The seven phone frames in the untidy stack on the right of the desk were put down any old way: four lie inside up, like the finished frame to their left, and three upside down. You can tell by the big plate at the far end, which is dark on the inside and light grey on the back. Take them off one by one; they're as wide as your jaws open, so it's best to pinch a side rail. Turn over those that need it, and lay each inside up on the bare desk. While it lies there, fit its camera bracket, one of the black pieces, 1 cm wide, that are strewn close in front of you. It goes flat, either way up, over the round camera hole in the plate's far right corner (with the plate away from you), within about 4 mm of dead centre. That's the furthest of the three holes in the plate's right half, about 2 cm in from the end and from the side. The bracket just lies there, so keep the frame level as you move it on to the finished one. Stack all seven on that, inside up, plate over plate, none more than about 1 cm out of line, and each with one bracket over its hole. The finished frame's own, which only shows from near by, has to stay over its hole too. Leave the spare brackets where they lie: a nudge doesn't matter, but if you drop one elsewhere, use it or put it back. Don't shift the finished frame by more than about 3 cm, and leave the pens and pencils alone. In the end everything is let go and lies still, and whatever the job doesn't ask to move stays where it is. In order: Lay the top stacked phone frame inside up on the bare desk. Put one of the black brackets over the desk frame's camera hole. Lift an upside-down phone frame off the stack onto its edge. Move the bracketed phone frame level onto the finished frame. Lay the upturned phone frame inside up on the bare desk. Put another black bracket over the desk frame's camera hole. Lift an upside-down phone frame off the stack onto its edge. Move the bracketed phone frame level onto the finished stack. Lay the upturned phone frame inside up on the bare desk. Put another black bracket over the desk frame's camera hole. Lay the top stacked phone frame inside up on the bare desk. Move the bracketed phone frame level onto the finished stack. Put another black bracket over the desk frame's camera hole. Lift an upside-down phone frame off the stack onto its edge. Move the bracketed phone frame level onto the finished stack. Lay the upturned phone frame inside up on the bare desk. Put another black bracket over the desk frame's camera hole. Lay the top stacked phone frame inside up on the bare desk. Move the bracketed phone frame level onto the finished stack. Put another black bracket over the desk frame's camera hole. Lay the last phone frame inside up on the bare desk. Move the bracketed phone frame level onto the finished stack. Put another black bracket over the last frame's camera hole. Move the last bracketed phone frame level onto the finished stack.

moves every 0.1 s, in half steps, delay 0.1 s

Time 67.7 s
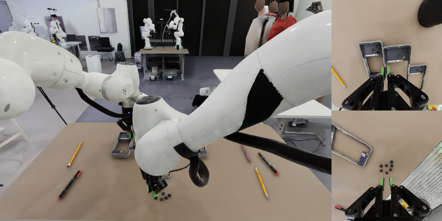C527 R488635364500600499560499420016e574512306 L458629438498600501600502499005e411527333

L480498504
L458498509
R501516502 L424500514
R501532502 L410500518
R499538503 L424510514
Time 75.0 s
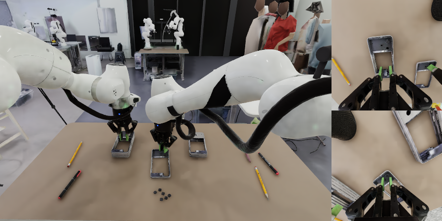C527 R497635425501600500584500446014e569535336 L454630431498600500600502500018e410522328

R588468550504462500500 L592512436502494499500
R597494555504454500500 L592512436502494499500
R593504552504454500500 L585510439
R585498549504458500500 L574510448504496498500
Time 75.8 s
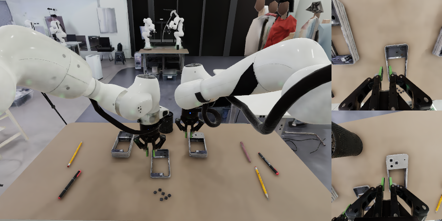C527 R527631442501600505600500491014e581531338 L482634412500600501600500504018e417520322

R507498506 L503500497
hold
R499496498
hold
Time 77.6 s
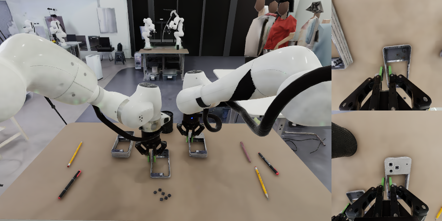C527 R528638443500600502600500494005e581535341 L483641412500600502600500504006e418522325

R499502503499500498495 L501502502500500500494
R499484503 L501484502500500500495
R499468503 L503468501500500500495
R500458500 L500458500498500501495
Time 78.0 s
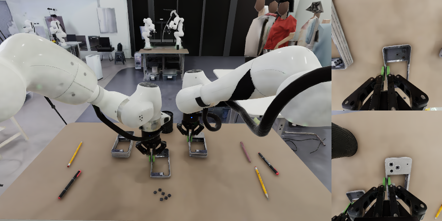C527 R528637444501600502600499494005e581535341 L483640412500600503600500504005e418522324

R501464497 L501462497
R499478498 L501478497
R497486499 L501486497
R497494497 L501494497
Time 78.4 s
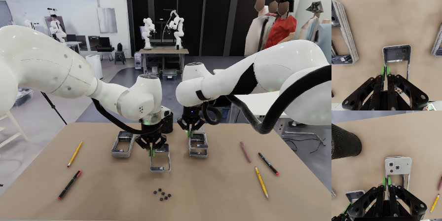C527 R528631444501600503600499494005e581533339 L483634412499600502600501504005e417520322

R498496496
R499500498
hold
R485482491498500512496 L485496515
R473464481500500520496 L469492535499502498495
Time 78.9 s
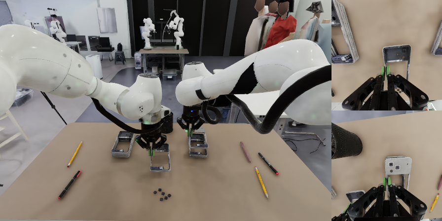C527 R526629443499600502600501494005e582531338 L482633413499600502600501504005e417521323

R457436468500498532496 L442486563500504500495
R443424457501498539496 L430484577498506501495
R439420456501498543495 L425482581
R441424457502498540495 L427482580498504501495
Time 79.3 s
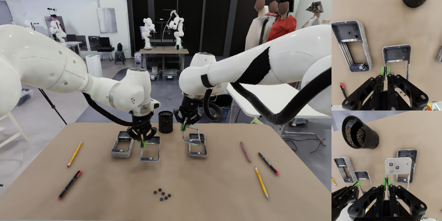C527 R517616437477597502597523495005e586525332 L470630425499600502600501501005e415522326

R454442467500498532495 L447486561
R466460475501500523495 L464490543498504501495
R482478488499500513495 L482494525
R488486492499500509495 L485496517
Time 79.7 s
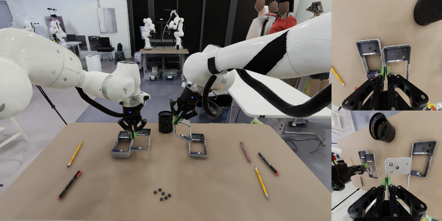C527 R508605431457590503590543496005e589519326 L459627437499600501600501499005e412525331

R494492496 L494498507
R497496499
hold
hold
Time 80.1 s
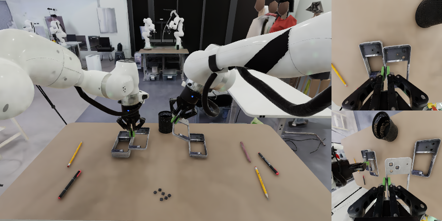C527 R507604431455589502589545495005e590518325 L458627438499600501600501499005e412526332

hold
R497494497502500510495 L478500505
R491488495501498519495 L456500509
R487482490502498532495 L424500514
R481476486501498539495 L411498515501500502495
R479474485501500545495 L423508512
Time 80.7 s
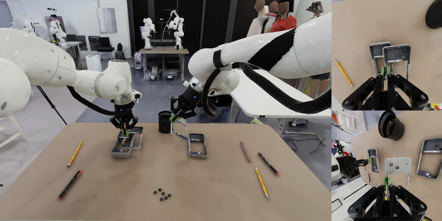C527 R505601430441581503581559497005e592517324 L447627441498600501600502499005e409525332

R480472484500498548495 L443518509
R477470486501498549495 L476526504
R479470485501498549495 L491526504
R477470486503500549495 L503518501
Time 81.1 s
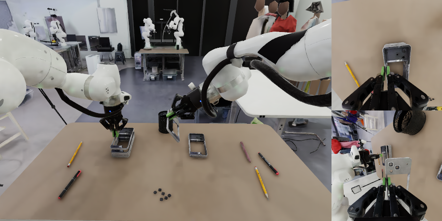C527 R500595427417556502556583497005e596516323 L437631442498600501600502499005e406525332

R478470488503500549495 L500514500
R479470487503498549495 L498506501
R479470487501498549495 L500506500
R483474490500500541495 L500504500500500500514
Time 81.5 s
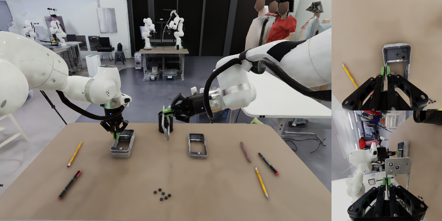C527 R496588424403524502524597499005e601518325 L437633442498600501600502498005e407526333

R485480491501500534495 L500502500500500500513
R489482494502498521495 L500500500500500500513
R492490497502500514495
R496492502501500508495 L500476500
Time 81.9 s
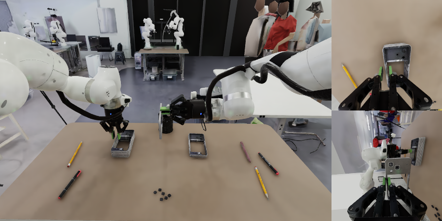C527 R493585422400503501503600499005e605521330 L437634442498600501600502498018e407526333

R496494500500500506495 L500454500
L516432491500500485500
L532432484499500470500
L541458479498500458500
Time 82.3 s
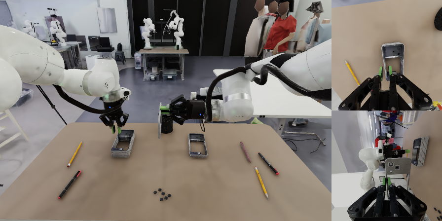C527 R493584422400500502500600500005e605522330 L441622441508600501600492499018e405523330

L545478477499500455500
L553490476502500452500
L553484476502500452500
L550478475500500452500
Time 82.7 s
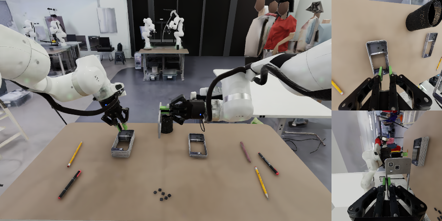C527 R493584422400500502500600500005e605522330 L449618438537593501593463499018e401520326

L549480477500502452500
L550482475500502452500
L550480475499500451500
L548478476499500451500
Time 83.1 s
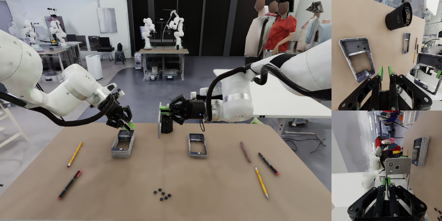C527 R493584422400500502500600500005e605522330 L461613433570572499572430499018e397519325

L549478477500500452500
L550480479500500452500
L550480479500500452500
L547480478500500452500
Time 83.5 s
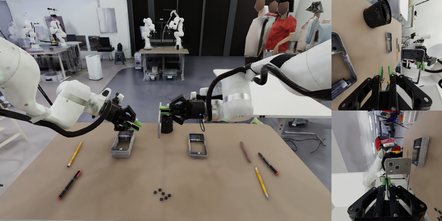C527 R493584422400500502500600500005e605522330 L471609429588547499547412500018e394519326

L547480478500498452500
L545482479501498454500
L542484481500500459500
L529486486500500470500
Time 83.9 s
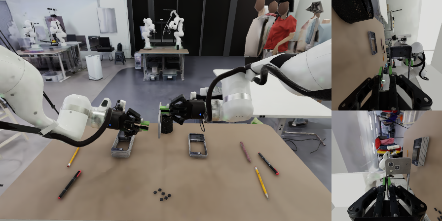C527 R493584422400500502500600500005e605522330 L480605424599515499515401500018e392523331

L520490492500500478500
L513492495499500487500
L508496494499500492500
hold
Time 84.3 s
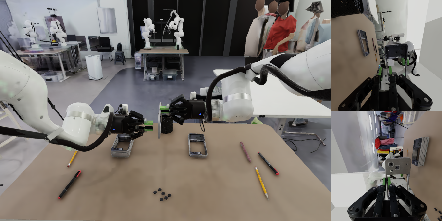C527 R493584422400500502500600500005e605522330 L485603423600501499501400500018e390526334

hold
hold
hold
L517500499499500498500
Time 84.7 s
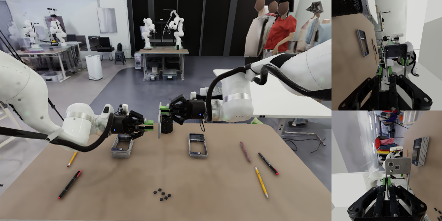C527 R493584422400500502500600500005e605522330 L485603422600500499500400500018e390526335

L534496499500500496500
L538498502
L528502504
L513500505
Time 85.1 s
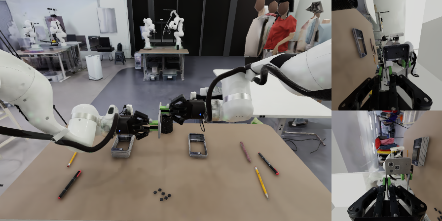C527 R493584422400500502500600500005e605522330 L491602422600498499498400500018e392527336

L512500502
L507502501498498501482
L505502502498498501482
L501502502500500500484
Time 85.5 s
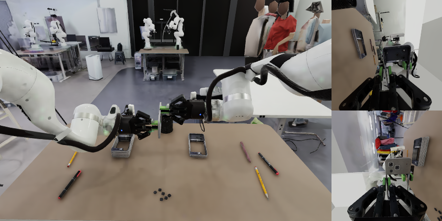C527 R493584422400500502500600500005e605522330 L492602422600498500498400501006e392527336

L500500500501500502493
R500500500500500500514 L500500500500500500495
R502500499500500500511 L500500500500500500495
R504500498500500500511 L502500499500500500495
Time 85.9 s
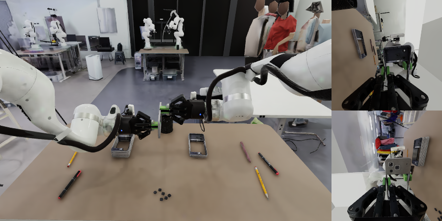C527 R493584422400500502500600500009e605522330 L492602422600498500498400500005e392527336

R506500500
R519502499 L480504500500500504495
R532502498 L459506500499500509495
R550510496498500490500 L465516493500500526495
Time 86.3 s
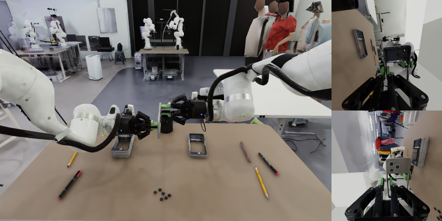C527 R496584423400499502499600500017e606520329 L489603423600501501501400501005e393525334

R559518495495502478500 L488524486500500541495
R541530494491506463500 L508530484499500550495
R519538494490508454500 L505530485499500550495
R507544495490510450500 L493536488499498550495
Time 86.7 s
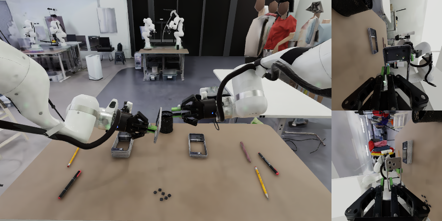C527 R505589422402517505517598495017e605516323 L487608420596529501529404501005e396520327

R513544499490510450500 L493536488499498550495
R519546499490508450500 L498532484499498550495
R514544498491508452500 L495534487497498551495
R515544500491510452500 L491534489498498553495
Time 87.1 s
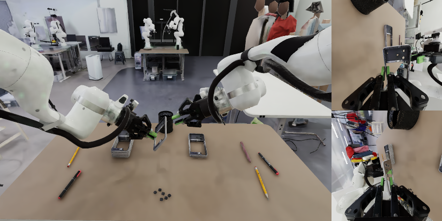C527 R507598422414551508550586486017e598512316 L487615418579561502561421502005e402516320

R515542500490510450500 L493532488500500552495
R515544489488510451500 L494532490500500552495
R510542483490510450500 L492534490497498551495
R503546460490510450500 L491532493500496552495
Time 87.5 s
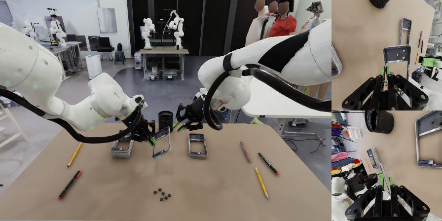C527 R510609419441580508577559475017e593512314 L485623415548588502588452503005e407515317

R496546443492510449500 L492532492500498552495
R486546415492510454500 L494532492500498552495
R479544398492510456500 L493530494499498550495
R472538386494508466500 L493544499499498539495
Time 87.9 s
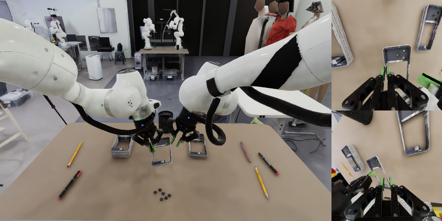C527 R507618405467594504589532468017e588511311 L484628412518598502598482503005e412517319

R469532387497506471500 L495554498500498530495
R471530389498506475500 L494552502500498515495
R467530388499506477500 L497538503
R466528393498504479500 L498518505
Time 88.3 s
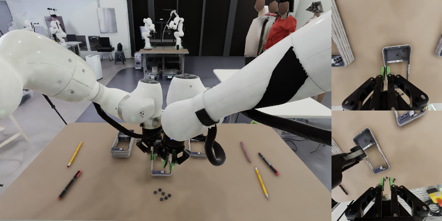C527 R500625381487599501592512464017e584509304 L484638411500600501600500505005e418522324

R471526399498504479500 L497516503
R482528436498504486500 L502512499
R487534464499502492500 L500508500
R500532496
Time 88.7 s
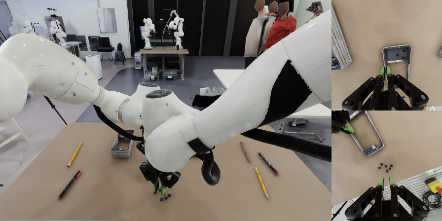C527 R494632362500600499592499462017e580509302 L483641412500600501600500505005e419523325

R499522503
R499504503
hold
hold
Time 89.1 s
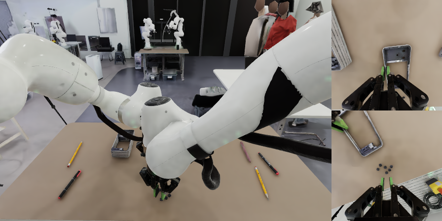C527 R494635362500600499592499462017e579510305 L483642412500600501600500505005e419523325

hold
hold
hold
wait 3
R500516500502504499500 L500500500500500500514
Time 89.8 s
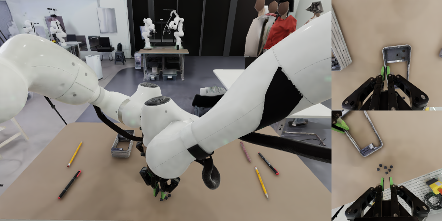C527 R494635362500600499592499461017e579510305 L483642412500600501600500505005e419523325

R500534500502508499500 L500500500500500500513
R497540499501506502500 L500500500500500500512
R496532502
R499516503 L498476501
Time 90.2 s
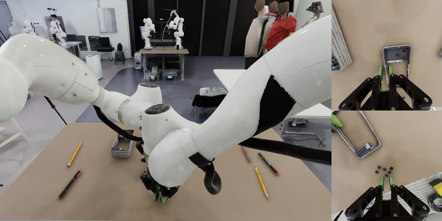C527 R494641362500600500591500458017e578512308 L483641412500600501600500505018e418522324

R497512499 L497454503500502500500
R498510501 L463440522
R499510503 L433446541498502501500
R498506501 L403468560500504500500
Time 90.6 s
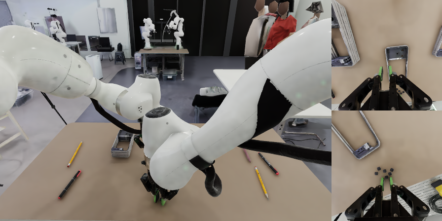C527 R494643362500600500591500458017e578512309 L479633415499600502600500504018e416520323

R497506499 L402476562
R499504498500502500484 L411480556497502499500
R500502500500502500484 L415478555497502499500
R500502500500500500486 L440484542
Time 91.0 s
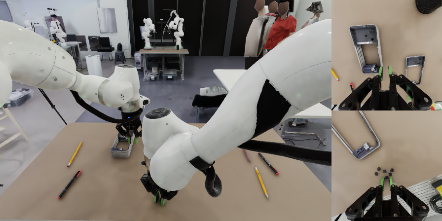C527 R494643362500600500590500457012e578512309 L458628428499600503600501502018e411520324

R502502499497500499491 L459490528497502499500
R502484499497500499491 L480494515
R500464500498500501491 L485494511
R498448501 L493498503
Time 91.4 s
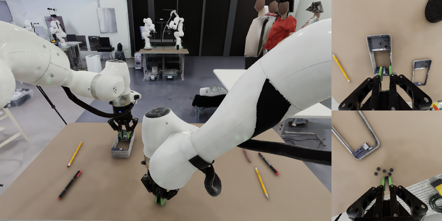C527 R494642362500600500590500457009e578512308 L450626434499600502600501501018e409521326

R501452497 L500500500
R501470497
R498482501
R497490499
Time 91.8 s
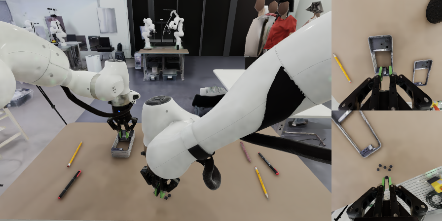C527 R494634362500600500590500457009e580510303 L449626434499600502600501501018e409521327

R499494498
hold
hold
hold
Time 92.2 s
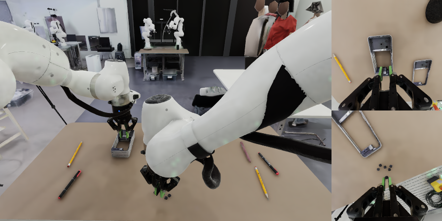C527 R494633362500600500590500457009e580510303 L449626434500600502600500501018e409521327

hold
hold
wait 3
R500500522500502500491
R501500543500504500491
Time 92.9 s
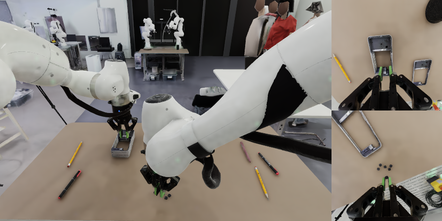C527 R494633363499600500590500457009e580510305 L449625434500600501600500501018e409521327

R501502580499506498491
R502504599499508498491
R503502616501510497491
R503502618502510499491
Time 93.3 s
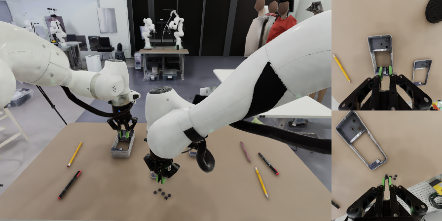C527 R496633382500600500587500451009e578515314 L449625434500600501600500501018e409521327

R500502619500510500491
R502504620499510498491
R503502611499508498491
R500502600501508497491
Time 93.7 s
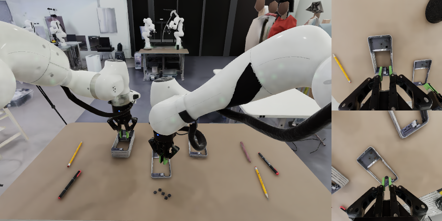C527 R497633403499600500584500446009e576522325 L449625434500600501600500501018e409521327

R498502572501506497491
R498502553
R498502531499502498491
R501502523
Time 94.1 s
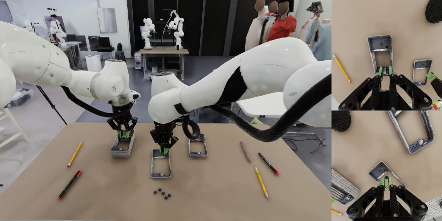C527 R497633416500600500582500443009e574529333 L449625434500600501600500501018e409521327

R500504511
R498504505
hold
hold
